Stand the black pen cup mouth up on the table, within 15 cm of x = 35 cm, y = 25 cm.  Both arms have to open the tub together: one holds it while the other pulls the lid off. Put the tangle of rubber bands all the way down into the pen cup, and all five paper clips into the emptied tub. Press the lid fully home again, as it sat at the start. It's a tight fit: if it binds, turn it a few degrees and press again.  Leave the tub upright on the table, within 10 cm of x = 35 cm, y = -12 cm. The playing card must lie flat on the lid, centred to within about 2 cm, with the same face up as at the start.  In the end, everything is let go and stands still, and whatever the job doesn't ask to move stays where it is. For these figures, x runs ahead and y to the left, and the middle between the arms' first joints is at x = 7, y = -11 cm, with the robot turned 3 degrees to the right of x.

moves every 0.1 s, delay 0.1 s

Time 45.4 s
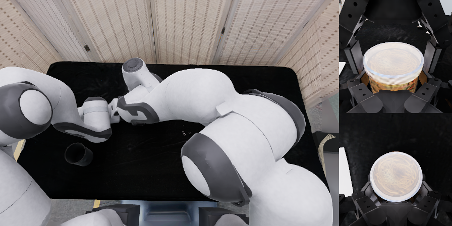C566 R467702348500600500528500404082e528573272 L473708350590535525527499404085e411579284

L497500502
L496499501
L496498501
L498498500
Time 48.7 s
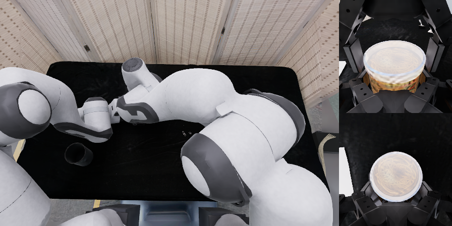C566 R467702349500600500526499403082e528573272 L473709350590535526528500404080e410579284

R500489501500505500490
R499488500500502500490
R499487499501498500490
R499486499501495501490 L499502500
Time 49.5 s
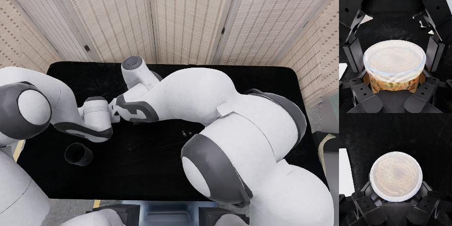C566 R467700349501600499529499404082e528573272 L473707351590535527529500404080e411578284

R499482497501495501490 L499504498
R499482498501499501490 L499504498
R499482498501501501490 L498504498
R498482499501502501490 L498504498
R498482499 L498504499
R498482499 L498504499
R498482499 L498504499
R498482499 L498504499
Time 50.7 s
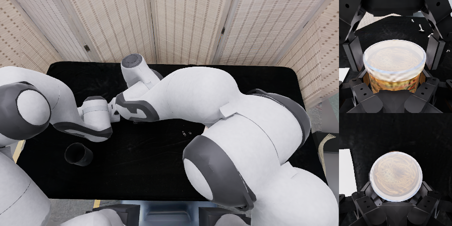C566 R468697349501600500528500404082e529570270 L474705351591532527528501404080e411578284

R497494497 L496514497498500503490
R500505497 L500509497
R503516500 L504504498
R504521502 L504500500
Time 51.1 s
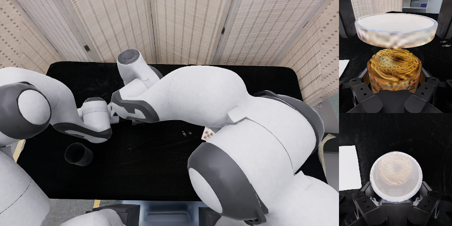C566 R467691347500600500528500404082e530568268 L472709350590535527529499404080e410579284

R501518505 L504499502
R497513508 L504499502
R495508508 L503499502
R494503508 L502499503
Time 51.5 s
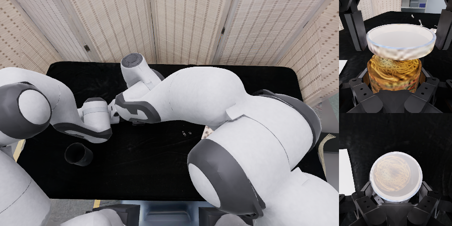C566 R468696347500600499527499404082e530569269 L472709350590535526528499404080e410579284

R495499507 L501499503
R497497505 L500499502
R499497502
hold
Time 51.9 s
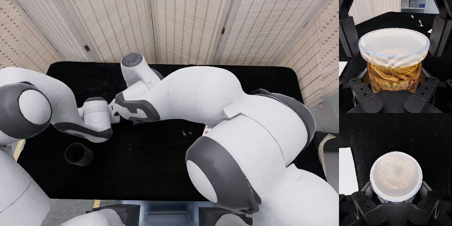C566 R467695349499600500527500404082e529570270 L473708350590535526528500404080e410579284

R501500498
R501500498
R502500498
R502500498
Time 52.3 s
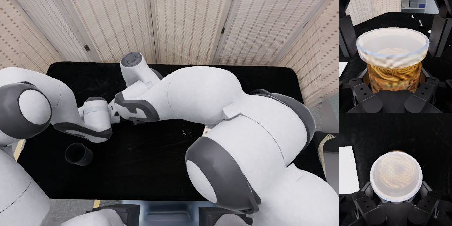C566 R466695349499600500528500404082e529570270 L473708350590535526528500404080e410579284

R503500499
R503500499
R503500499
R502500499
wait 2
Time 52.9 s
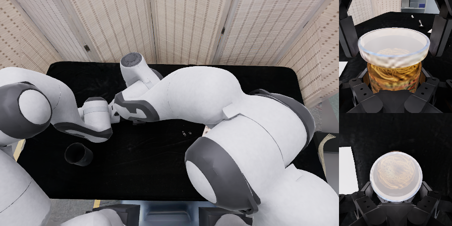C566 R467696348500600500528500404082e529570270 L473708350590535526528500404080e410579284

hold
R501491500
R501483500
R511471503
R520461505
R521462505
R531465505 L498494498
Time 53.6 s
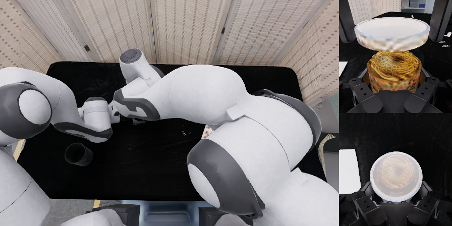C566 R469689351501600500529500404082e531567268 L473708350590535526528500404080e410579284

R537470502 L496489496498500499490
R542475499 L494484494
R546479492 L490474489496499498490
R547482486498501502490 L486464485494498498490
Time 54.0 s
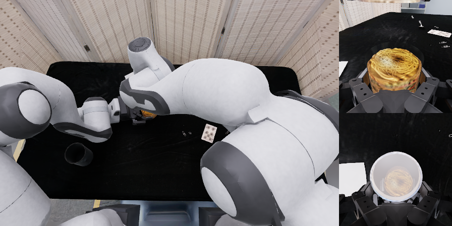C566 R480682354502600501529501404082e536563265 L472707350590534526528498404080e410578283

R548484481498501502490 L483456480493498498490
R534487481499502503490 L486462481495499499490
R534488480499502503490 L486462479494499500490
R535490479500501503490 L486463478493499499490
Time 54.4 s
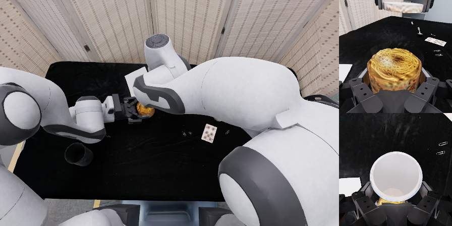C566 R493679351503600499529498404082e541558260 L468699348591534526530493405080e410572278

R540490478501501503490 L485462476492499499490
R534492482501501504490 L487468479494499499490
R536491481501501504490 L483468477493498499490
R538491480501501504490 L481469474491497498490
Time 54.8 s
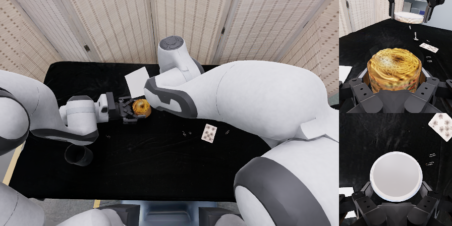C566 R504678347503600498529498404082e544554255 L465691344591534525531486406080e411565271

R542490479502501504490 L478468471489497497490
R533491482502502504490 L481472475491498498490
R535491482502502503490 L479473473490497497490
R536491481502502503490 L478473471488497497490
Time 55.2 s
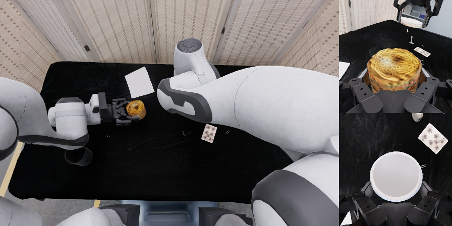C566 R516677343503600498529497404082e548551250 L459685338591533524533476409080e412560265

R540491480502501503490 L475472468486496496490
R533492483502501504490 L479476473488496497490
R535491483502501504490 L478475472488496497490
R537491482502501503490 L478474470487496497490
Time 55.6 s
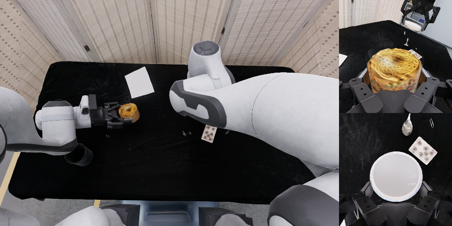C566 R527676339503600498529497404082e551549245 L453680332592533523534464413080e412556259

R541491481503502503490 L476472468486496496490
R533492484503502503490 L480476473489496497490
R534492483503502503490 L479475473488496497490
R535492482503501503490 L479475471487496497490
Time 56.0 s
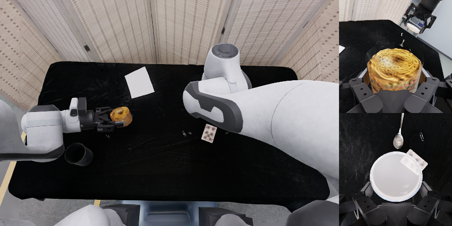C566 R538675336503600498529497404082e553547240 L446674325592532521535452420080e413553253

R539491481503501503490 L477474468486496496490
R532492484503501503490 L481477474489496497490
R534492484503502503490 L480479473489495497490
R535492483503502503490 L480480472487495497490
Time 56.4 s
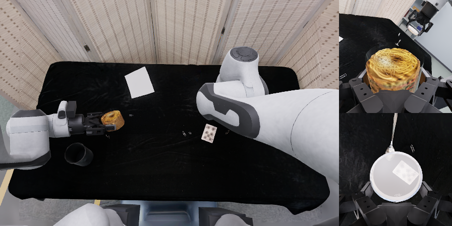C566 R550674332503600497529497404082e556546235 L440670319593531520536441428080e413550248

R539492482503501503490 L478480468486496496490
R531493484503501503490 L482482474489496497490
R533492484503501503490 L480484474489496497490
R534492483503502503490 L480486473488495497490
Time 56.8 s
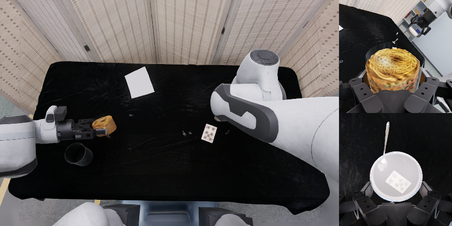C566 R561673328502600497529497404082e557545231 L433667312593531519536431437080e413549244

R539492482503501503490 L477486469486495496490
R532493484503501502490 L482487475489496496490
R533492484503501502490 L481488474489495496490
R534492483503501502490 L480490473488496496490
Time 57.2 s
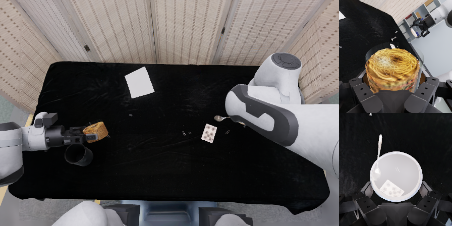C566 R572672324501600498529497404082e559544227 L426665305594530519535422448080e412549241

R539492482502501501490 L478491470486495496490
R533492484 L482491476489496496490
R535492483 L480491477488496496490
R537492481 L479491476487496496490
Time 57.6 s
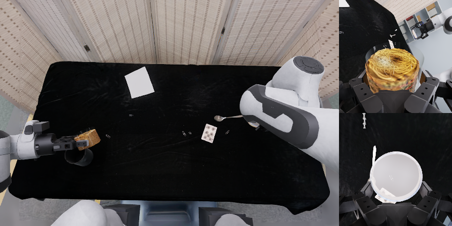C566 R583671321500600499528499404082e561544225 L420665297594529519534415460080e410549239

R542491479 L476492474486496495490
R534492481 L479492480489496496490
R536491481 L477493479489496496490
R537491481 L476494478488496495490
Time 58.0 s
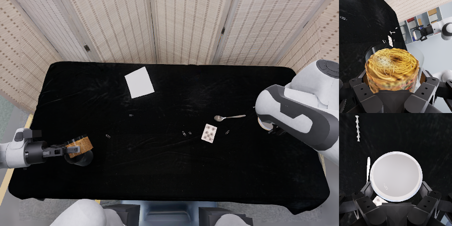C566 R594670317500600499528499404082e562544223 L414664290594528518533410472080e409549237

R541491480 L473495475486496494490
R534492483 L477496481489497495490
R536491483 L476497480489496495490
R538490484 L475497479487496494490
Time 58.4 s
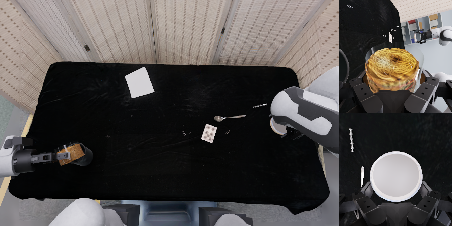C566 R605669313499600499528499404082e564544222 L407664283594528519531406485080e406549236

R543489483 L473497476486496493490
R536490486 L477497481489497494490
R537491486 L480498485491497495490
R535492487 L484498489493498496490
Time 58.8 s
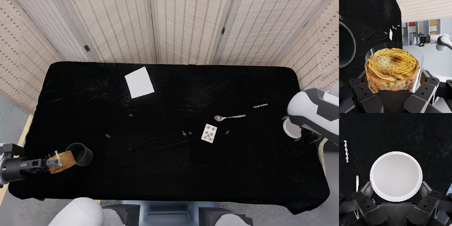C566 R616667309499600500528500404082e565544221 L401664276595527519528404497080e403550236

R535493488 L487497491494499496490
R533494489 L489496492495499496490
R529496491 L490496493495499497490
R525498493 L492497495497499497490
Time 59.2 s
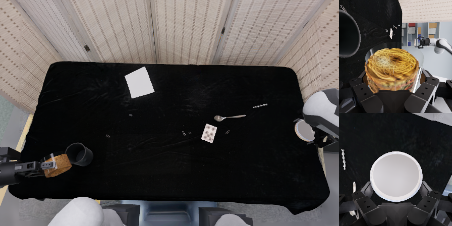C566 R625665306499600501528501404082e566544220 L398664274595526519526403503080e401551236

R521500494 L494496497
R518501496 L496496498
R517501496 L497496499
R516501497 L497496499
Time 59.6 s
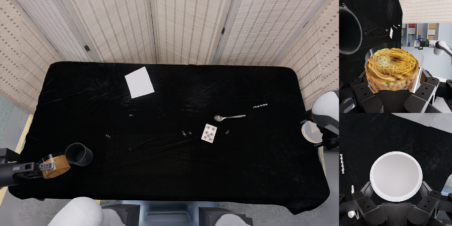C566 R629665304500600501528501404082e567544220 L398664274595525519525403504080e400551236

R516501496 L497496499
R516501496 L497497499
R514502497 L497499499
R511502498
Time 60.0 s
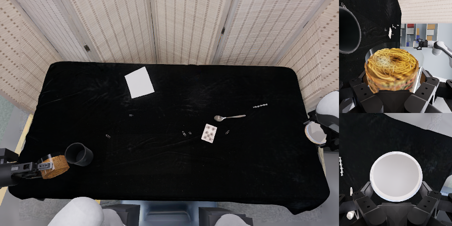C566 R631664303500600501528501404082e567544221 L397663273595524519524403504080e400552236

R508502499
R506502499
R506502499
R506501500
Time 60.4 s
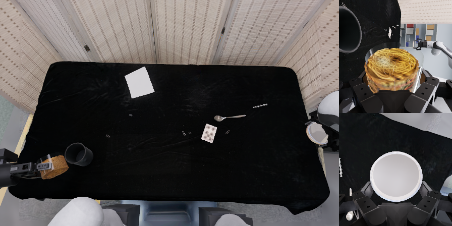C566 R632665303500600500528500404082e568544221 L397663273595524519523403505080e399552236

R504501500
R502501501
hold
R498500501
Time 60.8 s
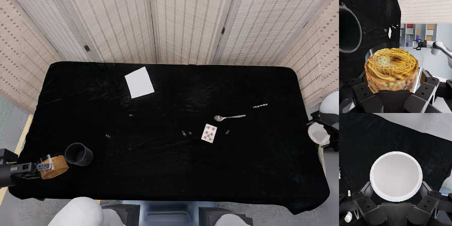C566 R634665303500600499528499404082e568544223 L397663273595524519523403505080e399552236

R498499500
hold
hold
hold
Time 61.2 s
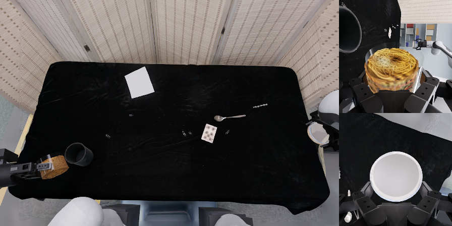C566 R634665303500600499528499404082e568544223 L397663273595524519523403505080e399552237

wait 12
L502501502497500498490
L504502503494500496490
L508504507488499491490
L512507510484498486490
L513511513481497483490
L513514517480496481490
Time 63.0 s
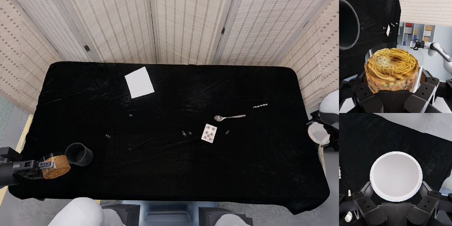C566 R634665303500600499528499404082e568544223 L400663274597519516516403517080e397553239

L512515519479496480490
L511515520479496479490
L509514520478497480490
L507513520478497481490
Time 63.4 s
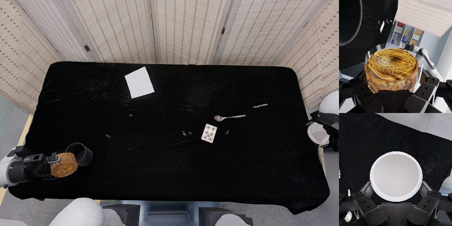C566 R633665303500600499528499404082e568544222 L405666277598505517498407537080e391559245

L502512520477497484490
L499511520476498486490
L495509520475499488490
L493508519474499489490
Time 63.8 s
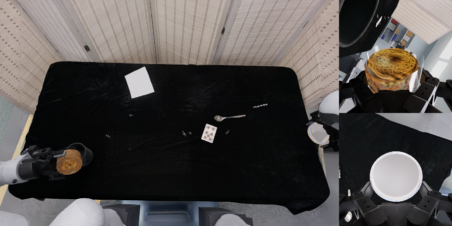C566 R633665303500600499528499404082e568544222 L406669280598496517487420558080e386564250

L492508519474499490490
L492509518474499490490
L492509517474499490490
L492510517474500490490
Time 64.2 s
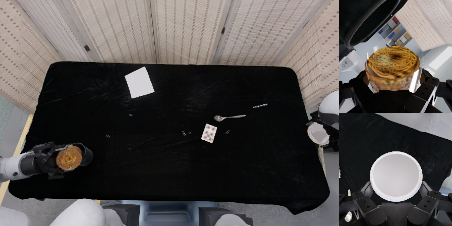C566 R633665303500600499528499404082e568544222 L404670284598494517483438577080e385567253

L492510516473500490490
L493510516473500490490
L493510516473500491490
L494510515474500491490
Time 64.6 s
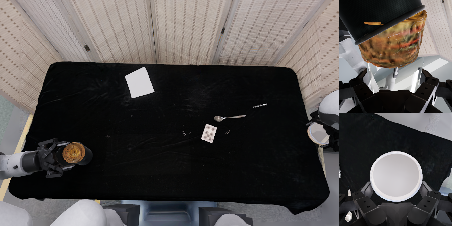C566 R633665303500600499528499404082e568544222 L403671287598491517481462590080e383570257

L495509513481500493490
L496509513482500493490
L496509513480500492490
L496508512483499493490
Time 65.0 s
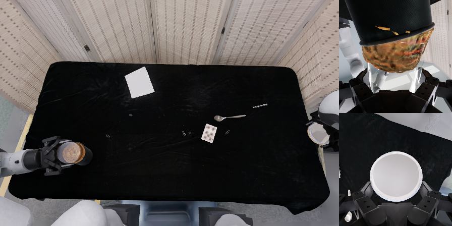C566 R633665303500600499528499404082e568544222 L403672289598489517481482597080e383573259

L496508511485499494490
L496508510487499495490
L496506509490498496490
L496506508494498496490
